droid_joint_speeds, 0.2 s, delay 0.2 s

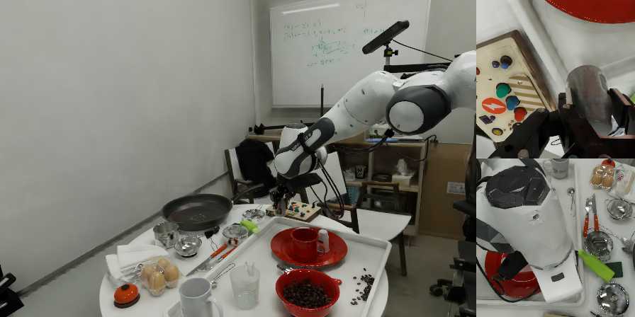R joints -11 66 -15 -67 16 147 3, 758 -309 105, 24 -15 -96, 50 87 -1, 41. Camera 312 746 607, 50 -83 -26, -86 -50 -5

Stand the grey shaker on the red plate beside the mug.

[0.40, -0.14, -0.27, -0.50, 0.04, 0.13, 0.82, 0.99]
